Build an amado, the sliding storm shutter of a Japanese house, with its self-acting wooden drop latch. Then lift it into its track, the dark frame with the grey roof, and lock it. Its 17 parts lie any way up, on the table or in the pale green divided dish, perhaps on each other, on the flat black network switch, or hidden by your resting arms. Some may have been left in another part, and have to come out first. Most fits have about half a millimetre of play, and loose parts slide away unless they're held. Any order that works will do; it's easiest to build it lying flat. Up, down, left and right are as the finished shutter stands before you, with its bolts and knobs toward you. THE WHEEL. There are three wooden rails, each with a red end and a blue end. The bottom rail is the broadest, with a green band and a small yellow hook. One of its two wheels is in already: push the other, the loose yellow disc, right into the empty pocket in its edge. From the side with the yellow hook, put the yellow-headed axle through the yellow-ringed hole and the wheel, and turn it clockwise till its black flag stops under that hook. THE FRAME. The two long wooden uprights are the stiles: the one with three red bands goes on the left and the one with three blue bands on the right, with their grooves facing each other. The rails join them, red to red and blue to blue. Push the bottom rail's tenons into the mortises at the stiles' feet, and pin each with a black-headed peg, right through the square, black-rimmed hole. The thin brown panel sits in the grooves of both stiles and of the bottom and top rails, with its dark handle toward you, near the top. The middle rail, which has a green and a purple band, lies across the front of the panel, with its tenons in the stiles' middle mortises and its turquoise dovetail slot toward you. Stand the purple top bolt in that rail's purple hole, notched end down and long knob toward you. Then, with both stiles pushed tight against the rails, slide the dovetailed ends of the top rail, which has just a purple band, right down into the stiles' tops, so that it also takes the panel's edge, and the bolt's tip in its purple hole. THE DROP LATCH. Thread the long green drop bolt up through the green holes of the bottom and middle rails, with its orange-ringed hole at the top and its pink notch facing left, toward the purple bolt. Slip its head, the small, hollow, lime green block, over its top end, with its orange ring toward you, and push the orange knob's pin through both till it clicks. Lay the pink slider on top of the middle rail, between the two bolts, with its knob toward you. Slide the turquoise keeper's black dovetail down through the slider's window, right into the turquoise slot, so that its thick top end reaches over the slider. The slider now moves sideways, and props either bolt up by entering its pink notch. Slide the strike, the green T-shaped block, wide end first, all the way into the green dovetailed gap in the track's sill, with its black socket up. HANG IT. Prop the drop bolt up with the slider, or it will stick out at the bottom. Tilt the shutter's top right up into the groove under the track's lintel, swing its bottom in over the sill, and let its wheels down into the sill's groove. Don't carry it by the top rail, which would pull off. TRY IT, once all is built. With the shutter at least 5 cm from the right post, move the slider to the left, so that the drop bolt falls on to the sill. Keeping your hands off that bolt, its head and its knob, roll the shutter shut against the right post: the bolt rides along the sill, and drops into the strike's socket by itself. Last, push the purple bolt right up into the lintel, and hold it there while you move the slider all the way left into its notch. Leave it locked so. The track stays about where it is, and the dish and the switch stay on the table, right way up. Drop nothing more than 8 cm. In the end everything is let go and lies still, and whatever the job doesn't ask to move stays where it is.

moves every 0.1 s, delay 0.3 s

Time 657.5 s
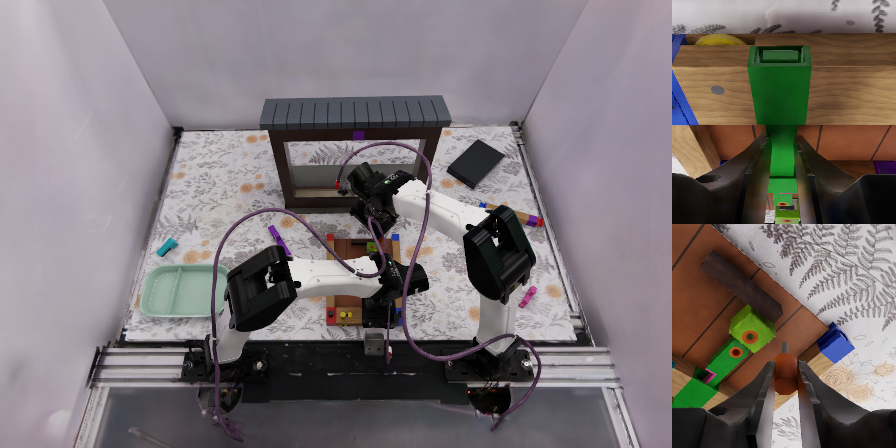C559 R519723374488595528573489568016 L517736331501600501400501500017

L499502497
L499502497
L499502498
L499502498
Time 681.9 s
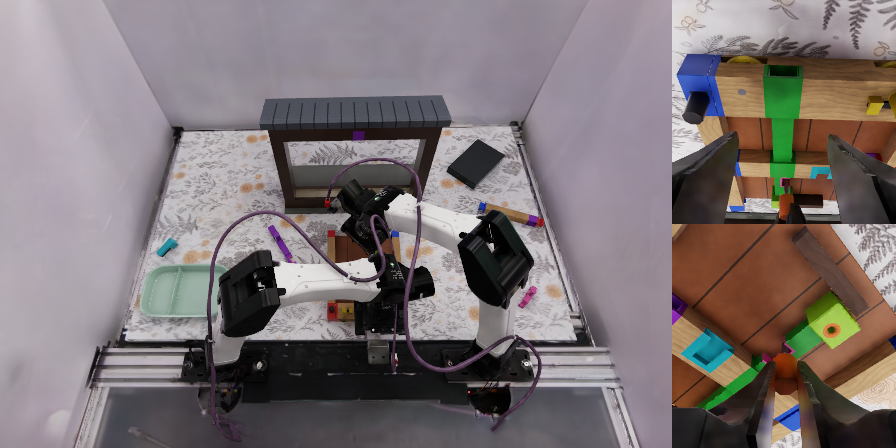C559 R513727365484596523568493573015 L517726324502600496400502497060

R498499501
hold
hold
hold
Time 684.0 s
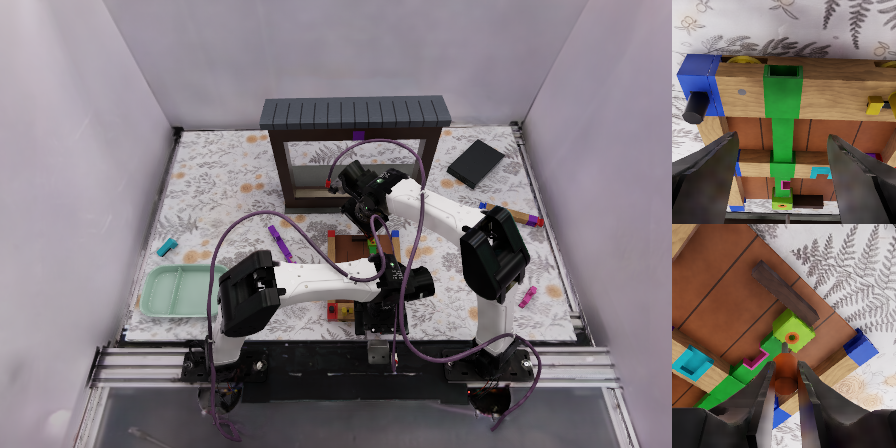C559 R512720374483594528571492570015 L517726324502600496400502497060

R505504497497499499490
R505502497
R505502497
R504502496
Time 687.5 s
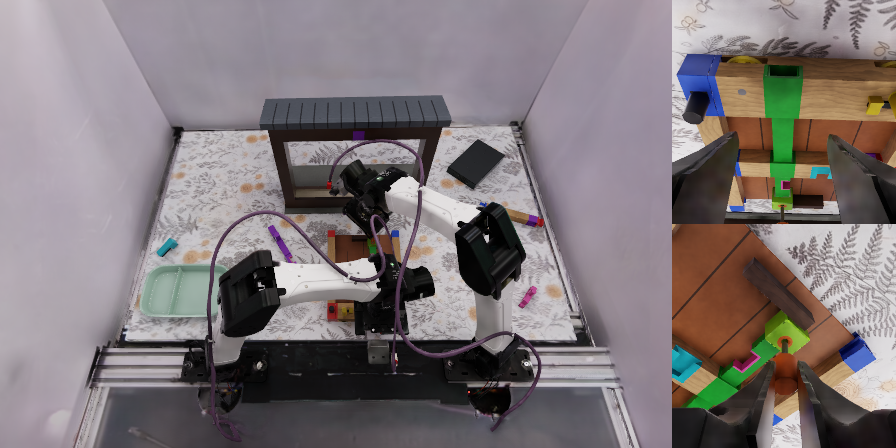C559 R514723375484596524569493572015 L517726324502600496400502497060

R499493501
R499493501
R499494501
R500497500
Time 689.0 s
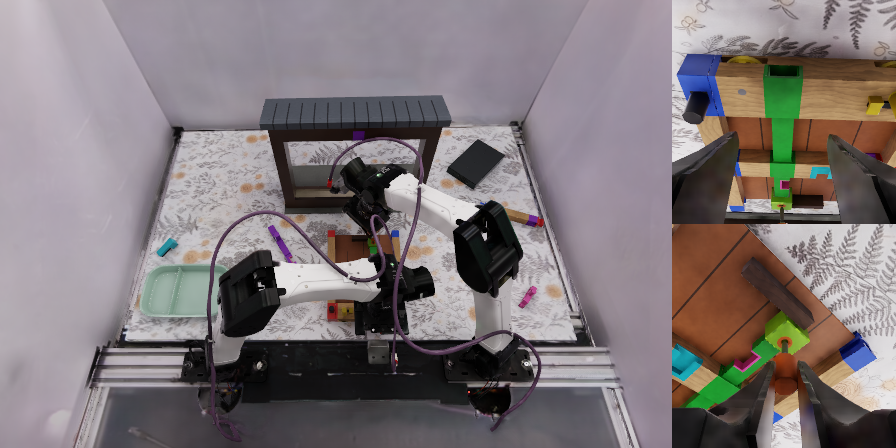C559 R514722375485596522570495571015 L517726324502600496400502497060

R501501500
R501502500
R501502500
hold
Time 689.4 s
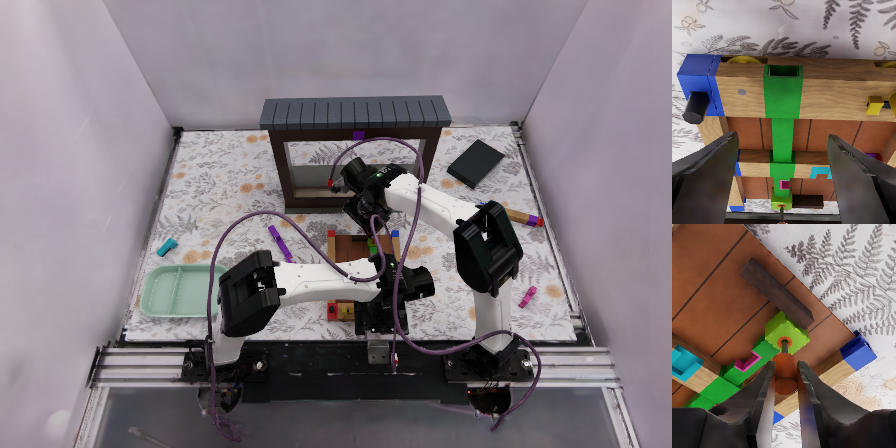C559 R514722375485596522571495570015 L517726324502600496400502497060

hold
hold
R500500500501499501490
R500501500501498501490
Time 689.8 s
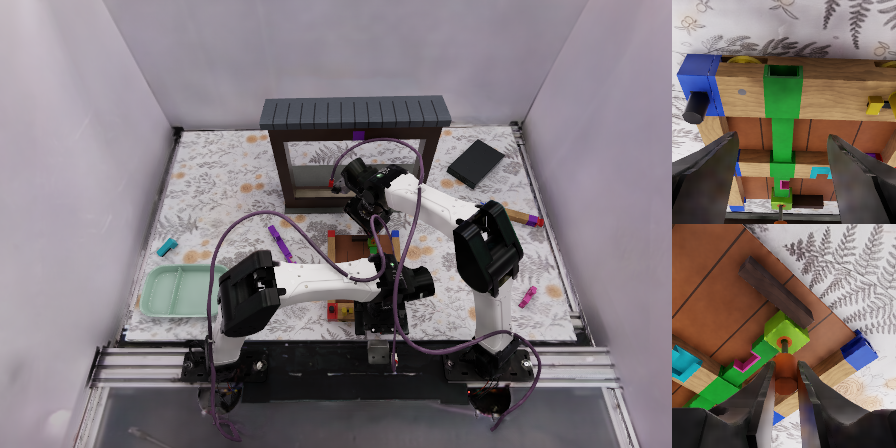C559 R514723375485596522571495570015 L517726324502600496400502497060

hold
R500497500
R500496500
R500496500
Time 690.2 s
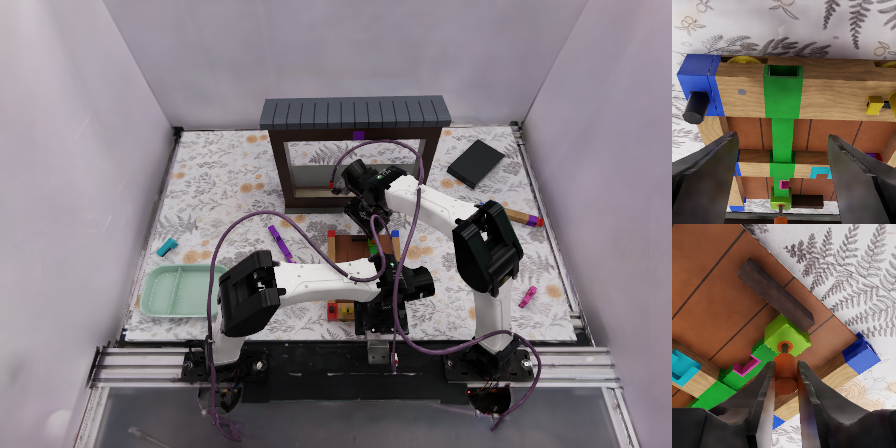C559 R514724375485596522571496570015 L517726324502600496400502497060

R500496500
R499495500
R500496500
R500496500
R500496500
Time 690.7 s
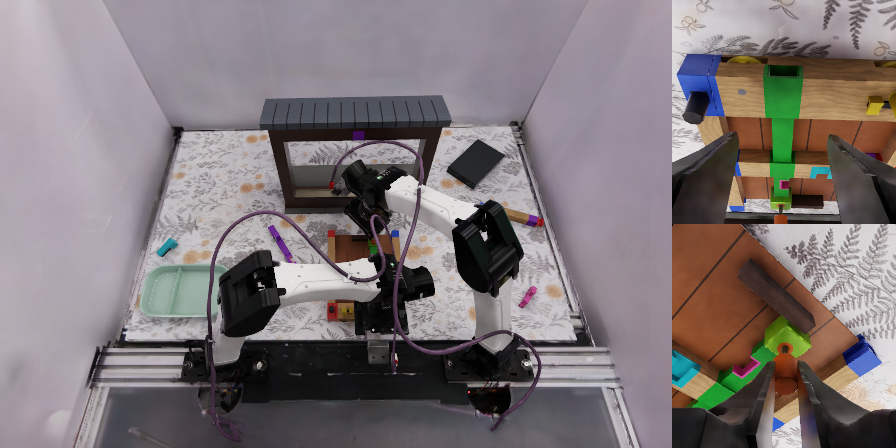C559 R514725375484596522571496570015 L517726324502600496400502497060

R500497500
hold
hold
hold
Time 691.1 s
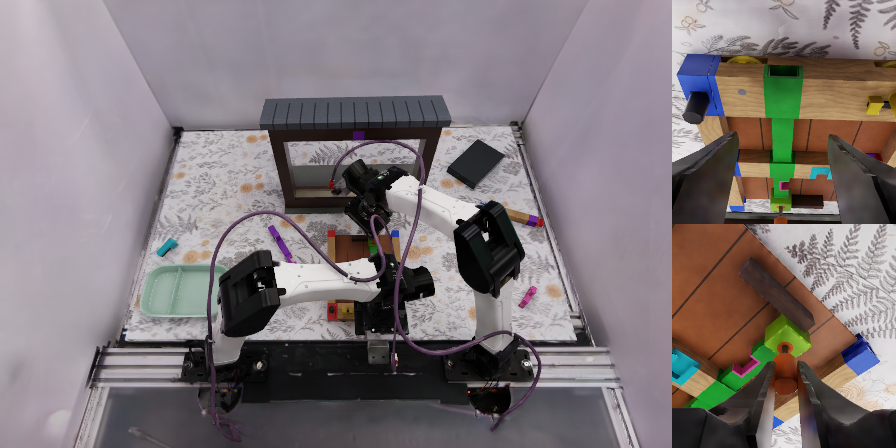C559 R514724375484596522570496571015 L517726324502600496400502497060

hold
R500502500
R500503500500499499490
R500503500
R500503500
R500503500
R500503500
R500503500
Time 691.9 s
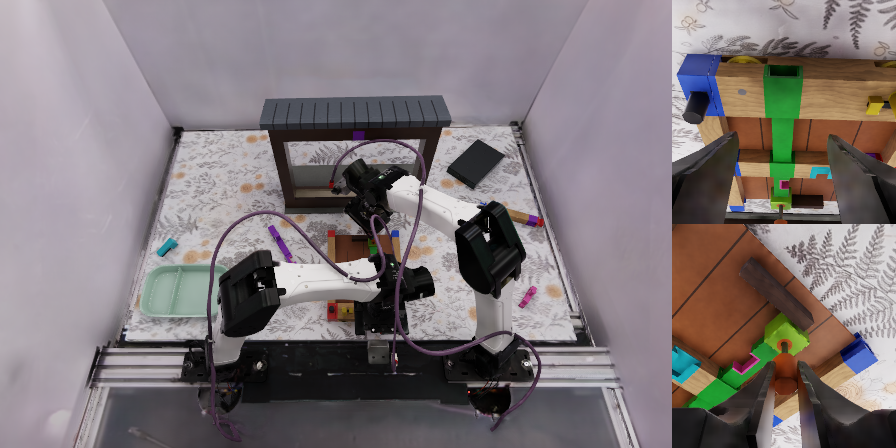C559 R514723375483596522570496571015 L517726324502600496400502497060

R500503500
R500502500
R500502500
R500502500
R500502499
R500502500
R500502500
R500502500
R500502500
R500502500
R500502500
R500502500
R500502500
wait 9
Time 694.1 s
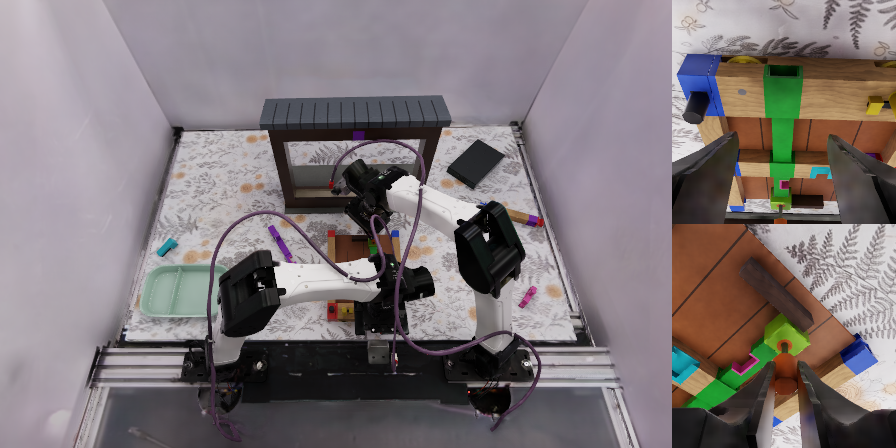C559 R514724375484596522570495572015 L517726324502600496400502497060

R500502500
R500504500
R500504500
R501503500
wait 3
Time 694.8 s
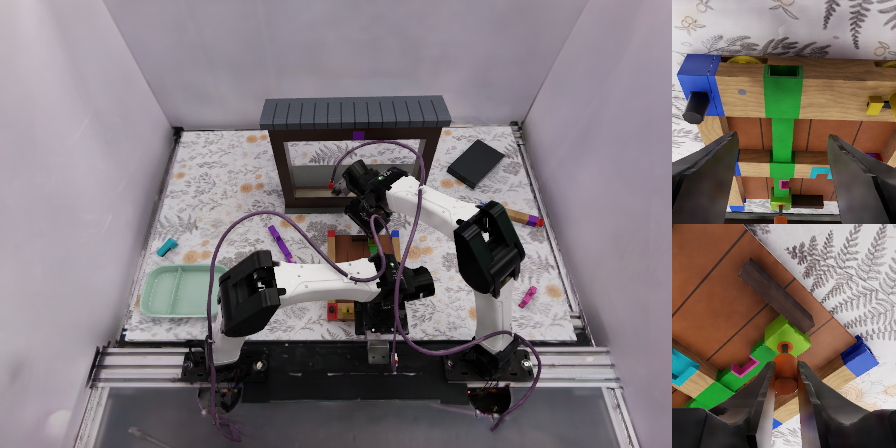C559 R514724375483596522570495572015 L517726324502600496400502497060

hold
R500502501499502500490
R500503502497502500490
R500502502497502500490
hold
R500495502
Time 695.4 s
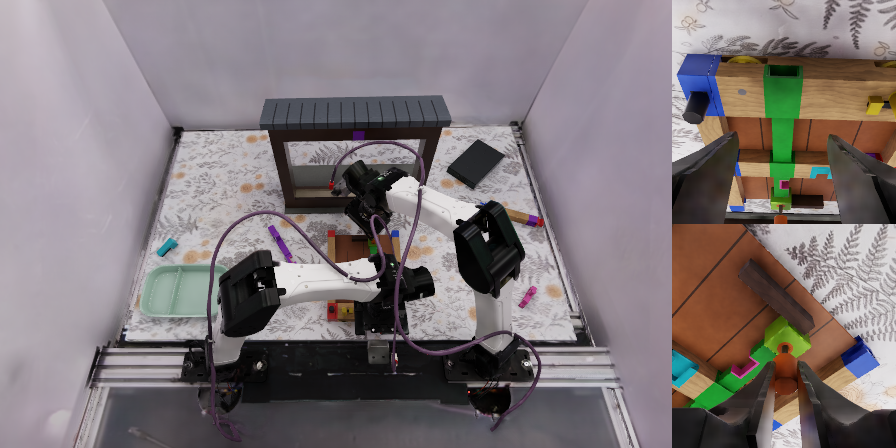C559 R514725375484596522570495572015 L517726324502600496400502497060

R499492502
R499492502
R499492502
R499494502
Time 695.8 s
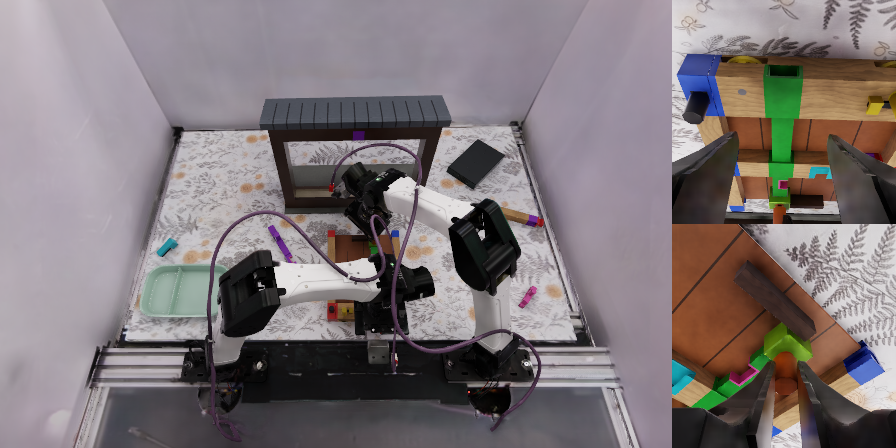C559 R515727375485597520570496572015 L517726324502600496400502497060

R499496501
R499498501
hold
hold
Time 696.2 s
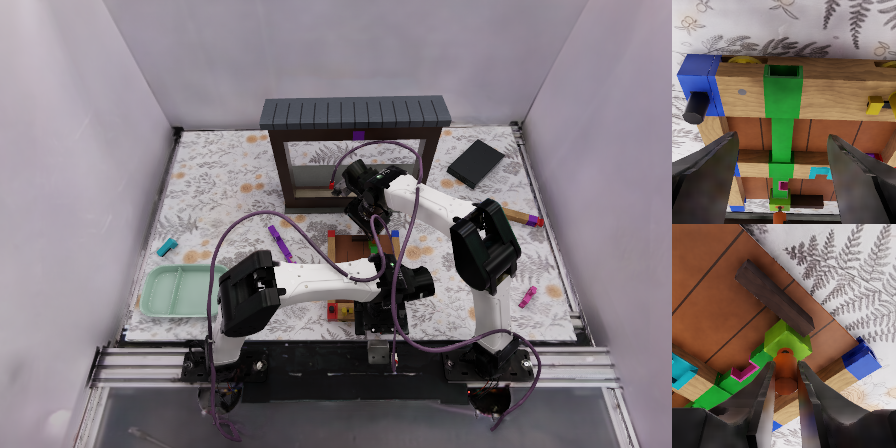C559 R515726375485597520570497571015 L517726324502600496400502497060

R500500501501501500490
R500501501501502501490
hold
hold
hold
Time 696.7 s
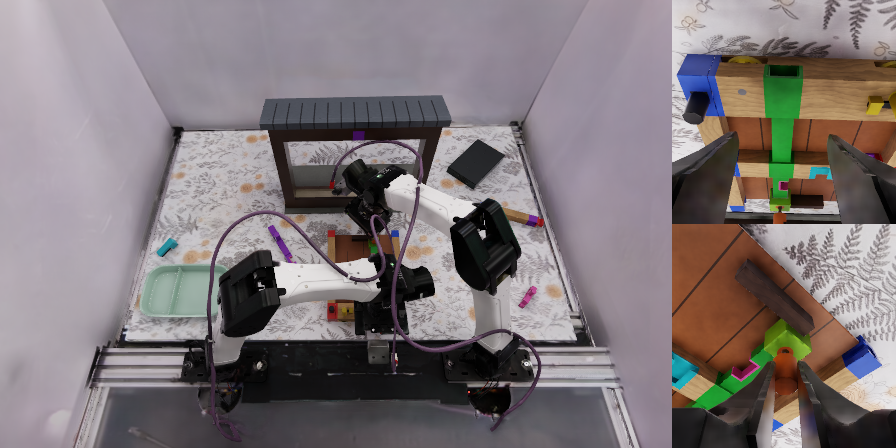C559 R515726375484597520571497570015 L517726324502600496400502497060

hold
hold
R501502501
R500503500
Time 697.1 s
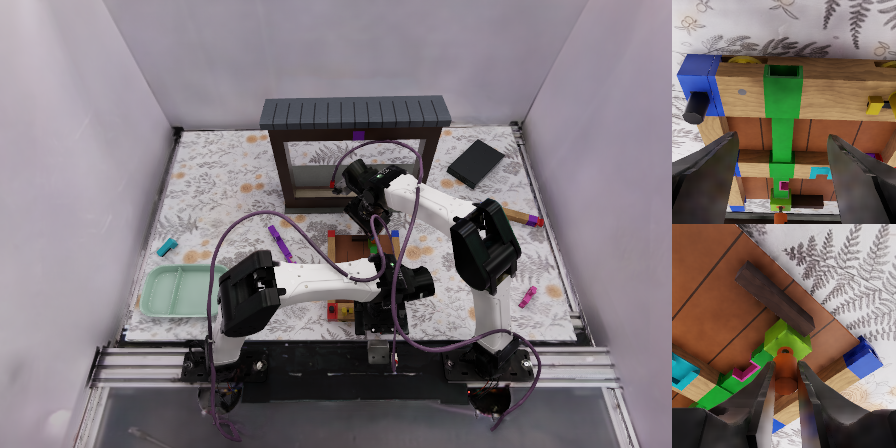C559 R515726375484597520572497569015 L517726324502600496400502497060

hold
hold
hold
hold
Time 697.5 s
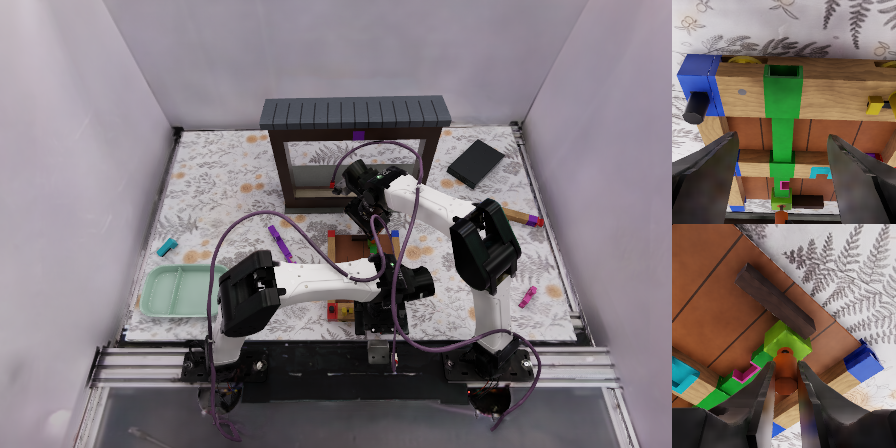C559 R514726376484597520572497569015 L517726324502600496400502497060

R500502500501499499490
R500504501
R500503501
R500502501
hold
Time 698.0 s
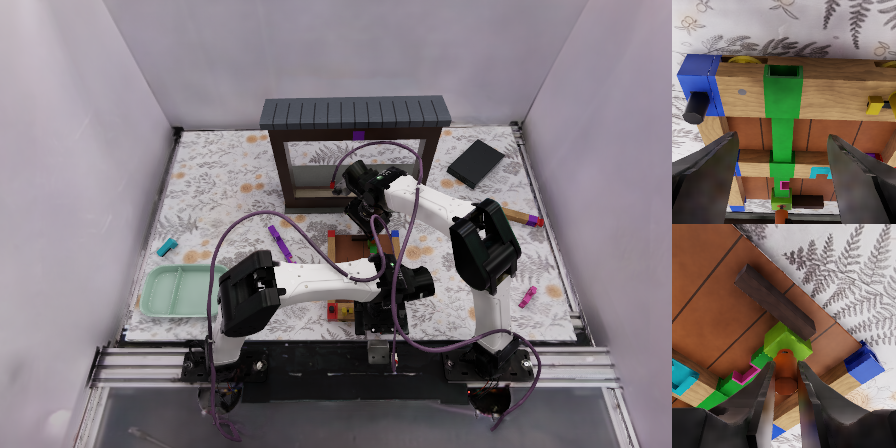C559 R514727376484597520572497569015 L517726324502600496400502497060

hold
hold
R501502499
hold
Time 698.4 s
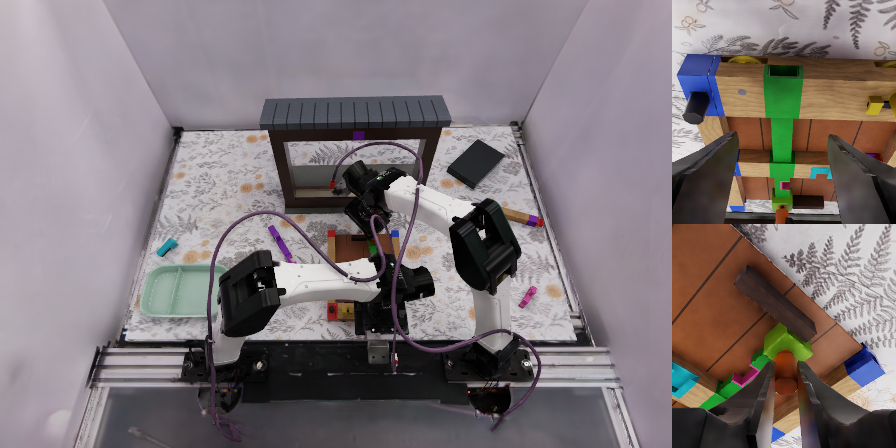C559 R514727376483596521572497569015 L517726324502600496400502497060

hold
R502501500
R502501500
R502501500
R502501500
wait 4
R500503500499499499490
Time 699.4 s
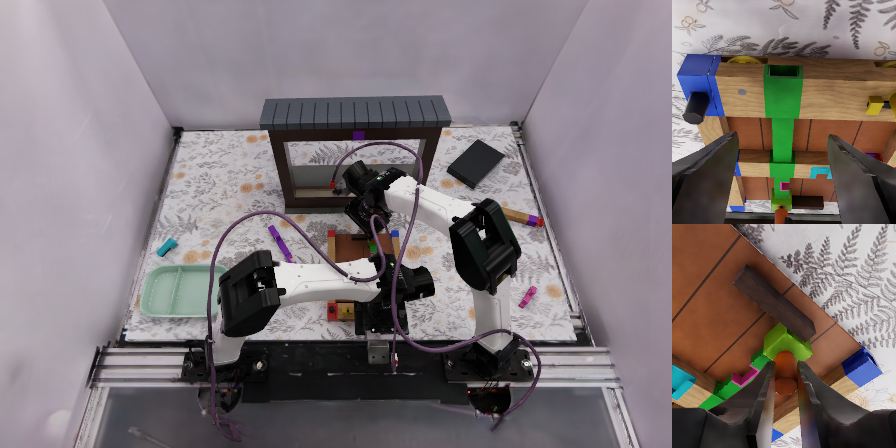C559 R514727376484596522572496569015 L517726324502600496400502497060

R500506501498499499490
R500506501
R500505501
R498503500
R498501500
R498501500
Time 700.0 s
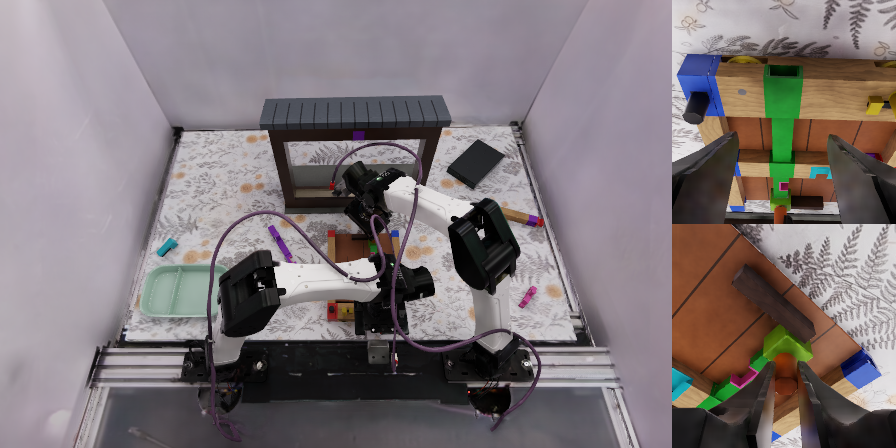C559 R515728376485597521571496570015 L517726324502600496400502497060

R498501500
R498501500
R498501500
R498501500
R498501500
hold
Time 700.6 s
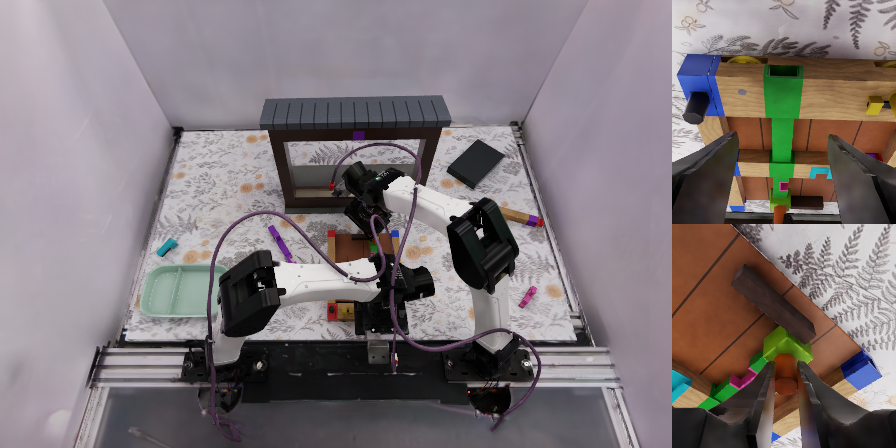C559 R515728376485597521571496570015 L517726324502600496400502497060

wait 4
R499500501501501502490
R499500501503501503490
R499500501503501503490
R499500501503501503490
R499500501502501503490
R499500501502501502490
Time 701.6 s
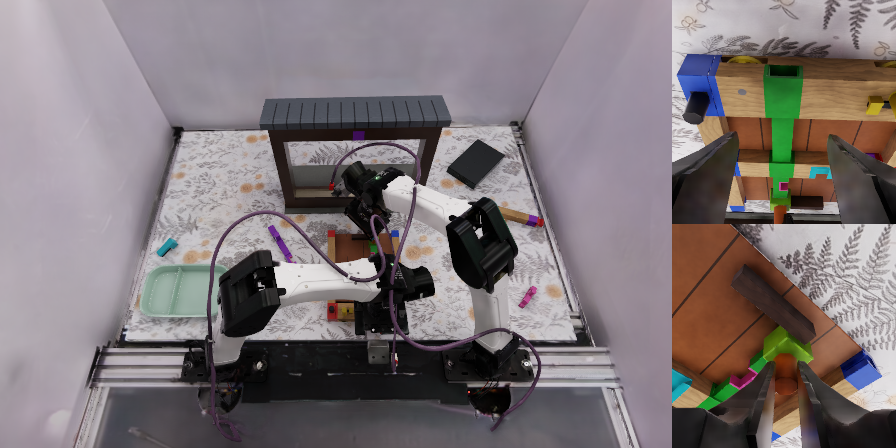C559 R515728376485597520571496570015 L517726324502600496400502497060

R499500501502501502490
R499499501502501502514
R499498501502501502508
R499498501502501502508
R501497499
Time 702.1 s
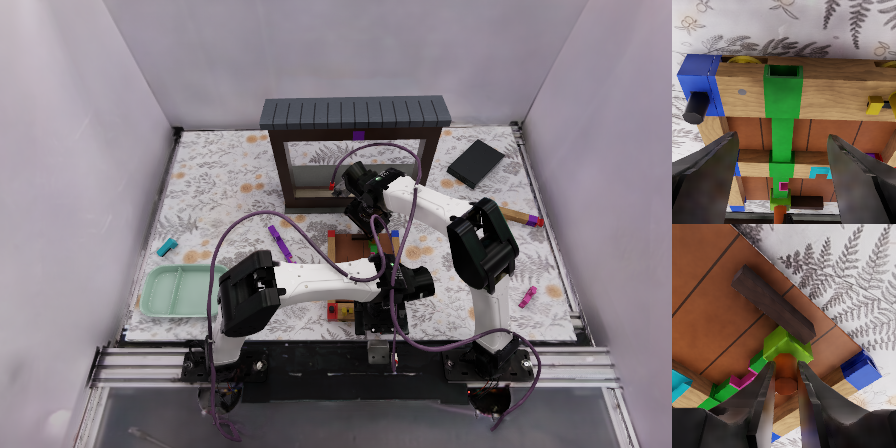C559 R515728376485597521571496570016 L517726324502600496400502497060

R502498498
R503498497
R503497497
R502495498
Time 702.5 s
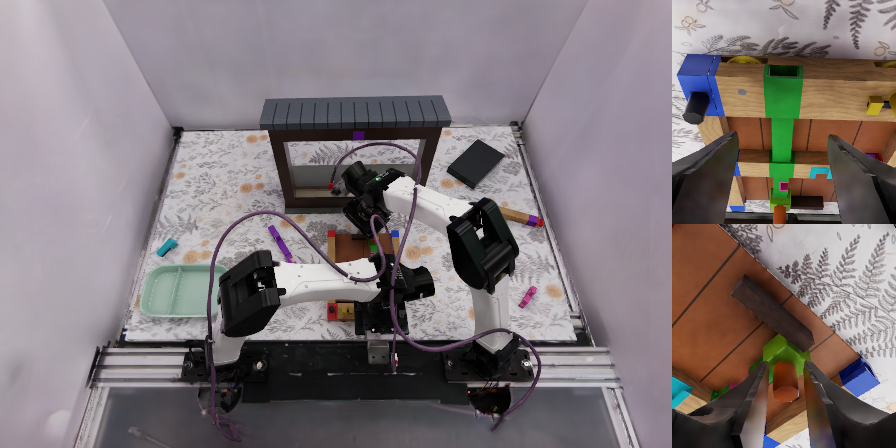C559 R514728377484596522571496570024 L517726324502600496400502497060

R501494500
R500493500
R500493500
R500493501
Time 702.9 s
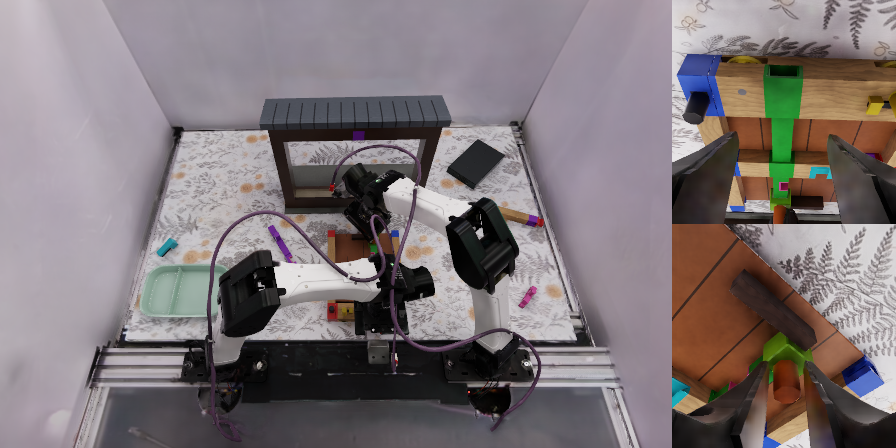C559 R515730376485596521571496570024 L517726324502600496400502497060

R500493501
R500495501
R500497500
hold
hold
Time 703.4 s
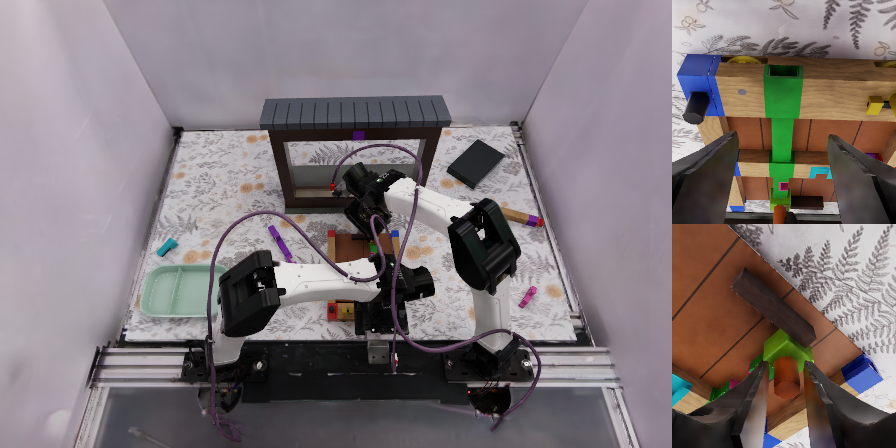C559 R515728377484596522571496570024 L517726324502600496400502497060

hold
R500501497
R500501494
R500502490499499499500
R500501489
R498500492
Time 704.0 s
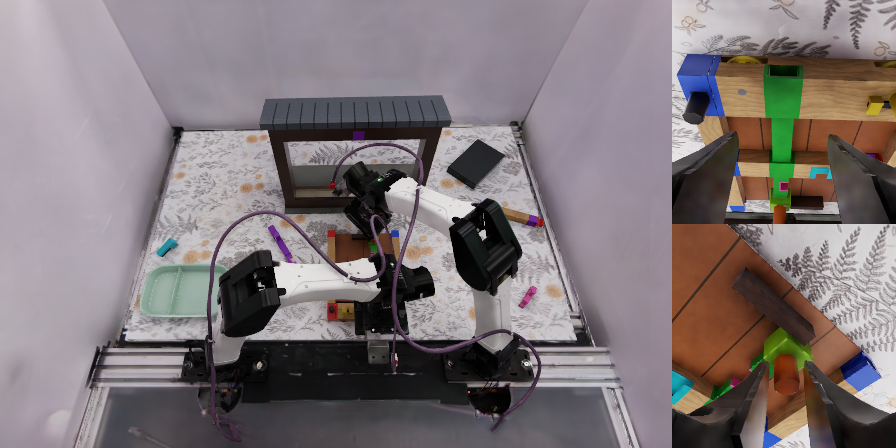C559 R515728376483596523572496570024 L517726324502600496400502497060

R498500492
R497500491500499499500
R496501491
R496500490
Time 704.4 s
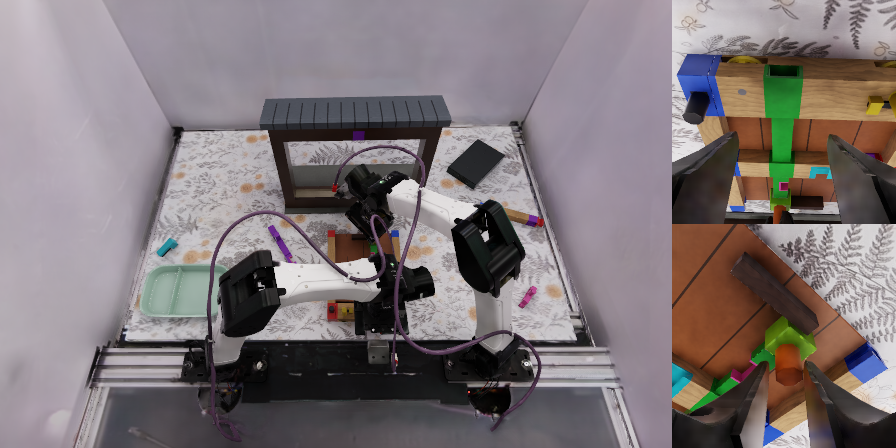C559 R516728375484596522572496569024 L517726324502600496400502497060

R496501489
R497501490499499499500
R496500493
R496501496
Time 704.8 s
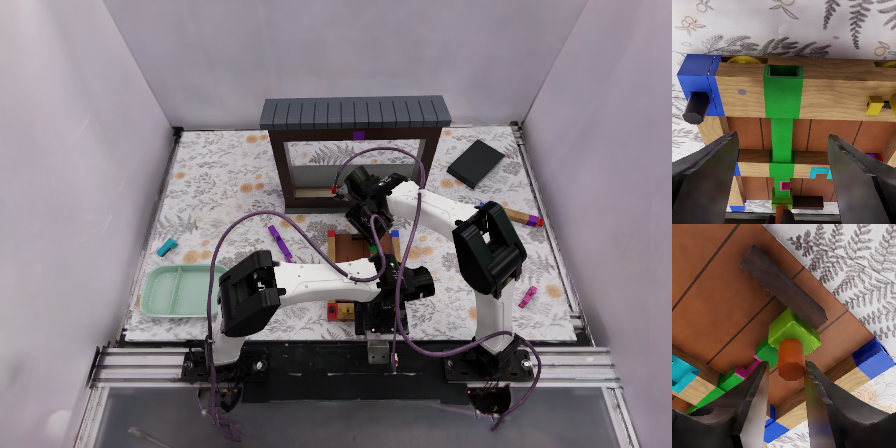C559 R516728373484597521572497569024 L517726324502600496400502497060

R497501496
R497501496
R497501496
R497501497
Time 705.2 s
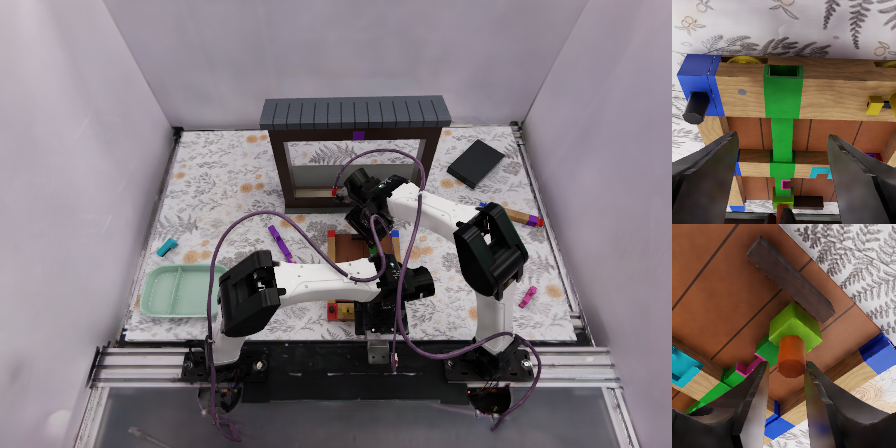C559 R516728371484597521572497569024 L517726324502600496400502497060

R499501498
hold
hold
hold
hold
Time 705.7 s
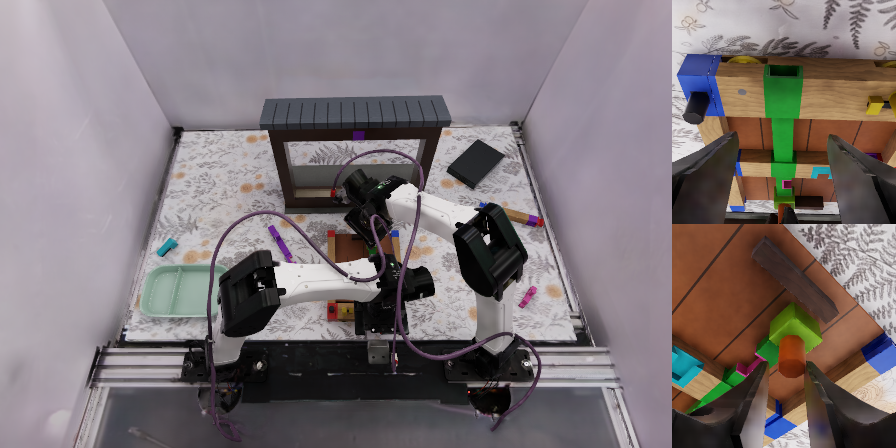C559 R515728371485597521572496570024 L517726324502600496400502497060

R498501498500498500500
R496501498
R495501497500497500500
R493500497500496500500
R495500499500497500500
R496501500
R498500501
R498500501
